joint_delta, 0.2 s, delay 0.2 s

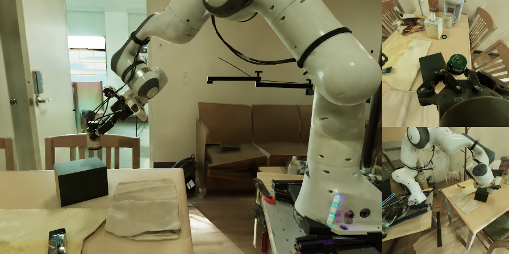R joints -16 39 -7 -97 86 145 65, 746 -221 196, 69 29 -66, 41 -91 3, 50. Camera 249 616 434, 15 -96 -22, -99 -16 2

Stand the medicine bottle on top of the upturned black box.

R553493526475505526510461
